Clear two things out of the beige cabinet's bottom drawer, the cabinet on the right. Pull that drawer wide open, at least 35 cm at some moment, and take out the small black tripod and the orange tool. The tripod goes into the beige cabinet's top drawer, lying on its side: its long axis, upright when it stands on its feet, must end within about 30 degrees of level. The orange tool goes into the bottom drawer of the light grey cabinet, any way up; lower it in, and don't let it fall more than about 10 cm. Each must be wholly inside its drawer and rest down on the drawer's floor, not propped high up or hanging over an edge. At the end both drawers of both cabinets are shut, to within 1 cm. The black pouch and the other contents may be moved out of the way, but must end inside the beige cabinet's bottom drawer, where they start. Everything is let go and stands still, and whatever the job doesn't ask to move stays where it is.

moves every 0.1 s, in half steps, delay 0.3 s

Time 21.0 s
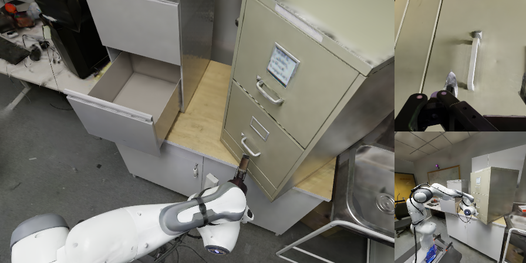C557 R544714362534524591511403522066e427643265

R528520546496502498494
R524512535498502498495
R522512533
R521512529
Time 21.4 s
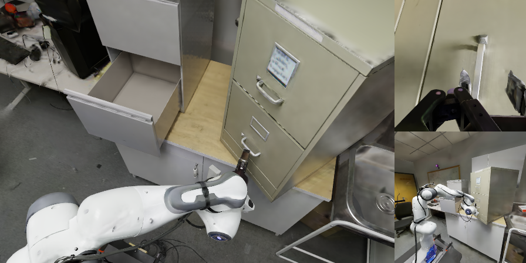C557 R546718370535525590510403523046e428645276

R519510527
R516510520
R514508518
R514508516
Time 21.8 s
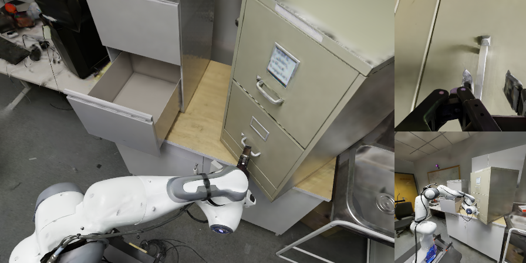C557 R549719375535525590509403523043e429647283

R514506516
R514506514
R514506514
R513506508
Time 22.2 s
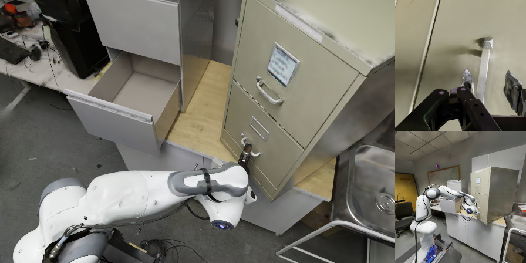C557 R549720378535525590509403524043e429648286

R512504503
R510504499500502502460
R508502499500502502460
R508502499500502502460
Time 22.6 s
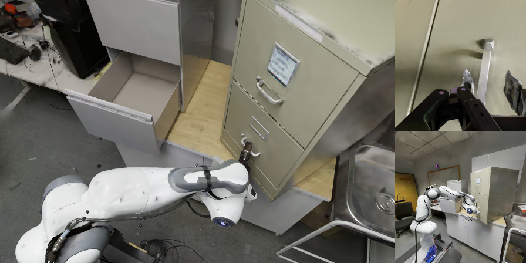C557 R550720380535526590509403524043e429649289

R506502499500500500468
R506498499500500500477
R506490501500500498485
R506490501498500498485
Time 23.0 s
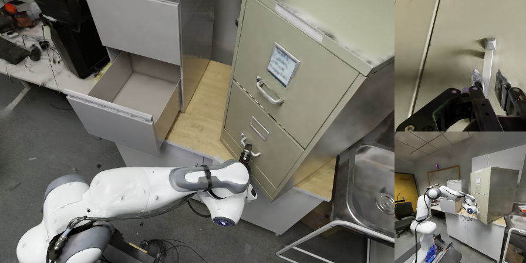C557 R550721380535526590510403524019e430649289

R506490501499500496485
R506490501
R506490501
R506490501
R506490501
R506490501
R506490501
R506490501
R506490501
R506490501
R506490501
R506490501
R506490501
R484490486499496496490
R461490471499492496490
R435490455499488496490
R409490438499482496490
R400490433499480496490
R385490423499478496490
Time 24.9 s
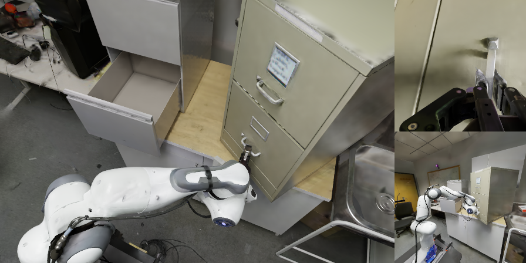C557 R550722380535526590511403524015e430648287

R376490416499476494490
R370490411499476492490
R389490423499480490490
R389490423501480490490
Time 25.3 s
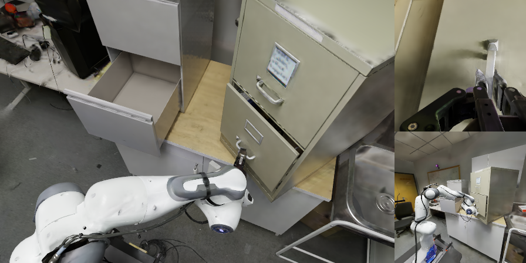C557 R542722374529527592512404525015e428646278

R387490423502480488490
R381490418502478488490
R396490428502480488490
R392490426502478488490
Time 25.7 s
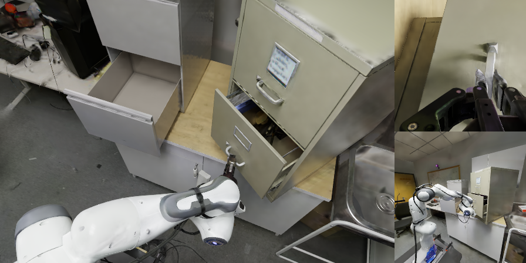C557 R531722367523528593512404525015e426643264

R389490423502478488490
R383490419502476488490
R398490429502480488490
R396490426503482488490
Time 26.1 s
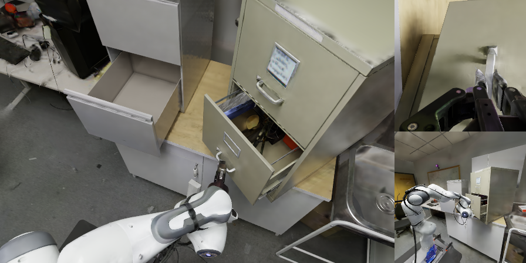C557 R522722362517528595510404526015e424643252

R392490426503482490490
R387492421503480490490e424542367
R404492431503482490490e432538387
R400492429503482490490
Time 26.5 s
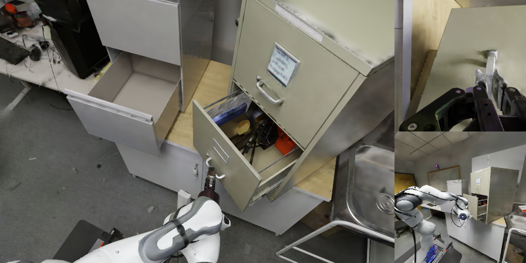C557 R510722354510528596507404527016e418644238

R396490428503482490490
R389492423503480490490
R404490433505482491490
R400490431507482491490
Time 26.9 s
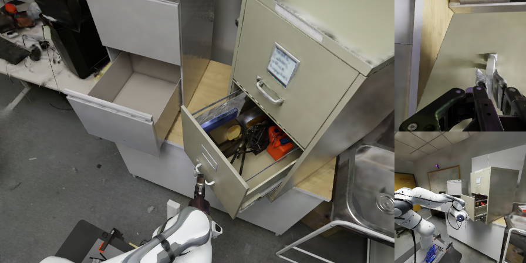C557 R500722347504528596505404528016e411647228

R398490429507482491490
R390490426505480491490
R409490438505484491490
R409492438505484491490e391558450
